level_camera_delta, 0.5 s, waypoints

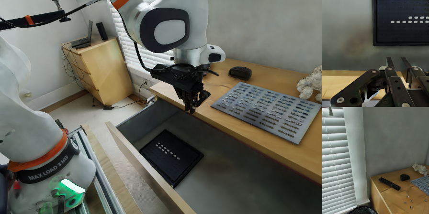R 47 347 424, -3 100 0, -67 -2 74, 17. Camera 407, -10 60 79, 99 16 0

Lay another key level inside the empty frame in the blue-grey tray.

R425512521500500495501
